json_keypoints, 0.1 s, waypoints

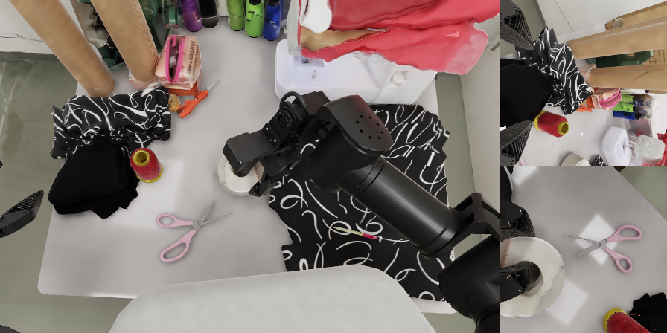R 349 52 57, -28 34 -90, 77 64 0, 32. L 270 439 189, 77 -33 -55, -39 -92 0, 92. Camera 162 17 822, 28 4 -96, 15 -99 0
{"right": {"points": [382.6, 11.3, 164.6, 328.8, 35.3, 56.8, 369.0, 68.8, 57.0]}, "left": {"points": [177.6, 478.4, 254.9, 247.7, 387.6, 188.6, 291.6, 491.1, 188.6]}}

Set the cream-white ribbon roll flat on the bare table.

{"right": {"points": [380.7, 14.1, 151.9, 339.0, 47.5, 43.9, 354.3, 60.4, 43.9]}}
